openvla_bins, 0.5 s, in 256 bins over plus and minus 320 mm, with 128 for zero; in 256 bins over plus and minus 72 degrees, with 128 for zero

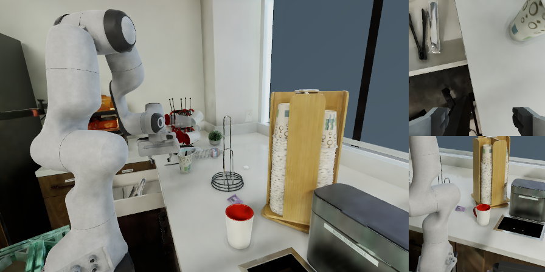R -218 124 1003, 7 97 25, 99 -10 9, 66. Camera 506, -4 -97 -26

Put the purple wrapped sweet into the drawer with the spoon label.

180 124 91 126 115 125 223
